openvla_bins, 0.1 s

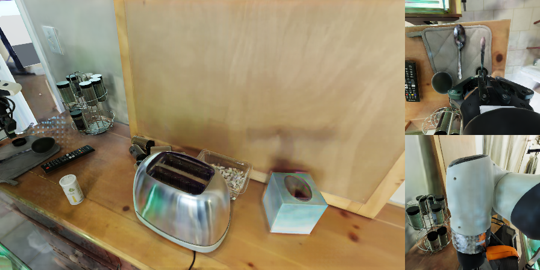R -740 -2 762, -10 81 58, -88 -34 32, 6. Camera 536, 5 -82 -57

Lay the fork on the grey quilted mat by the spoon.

129 134 128 129 129 129 0
